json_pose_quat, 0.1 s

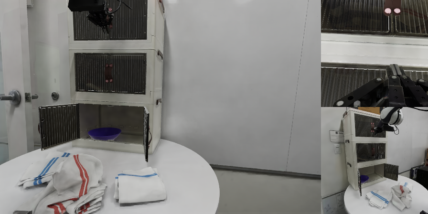R 773 30 602, 78 2 -62, -3 100 -2, 0. Camera 47 -354 347, 98 16 -12, 16 -99 3
{"arm": {"position": [0.773, 0.030, 0.602], "rotation": [0.436, -0.020, 0.900, -0.001], "gripper": 0.000}}

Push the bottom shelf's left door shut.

{"arm": {"position": [0.733, 0.049, 0.574], "rotation": [0.421, -0.023, 0.907, 0.007]}}
